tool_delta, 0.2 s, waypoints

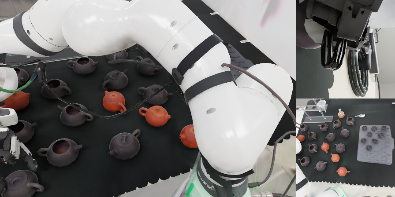R -329 664 358, 61 50 -61, 72 -2 70, 67, tips -11 -85 261, -13 10 267, -38 -48 187, -55 -49 184, -73 -50 175. Camera 724, 2 70 71, 100 -4 0

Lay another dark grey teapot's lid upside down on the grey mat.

R505495502501500499504t500500500i500500500
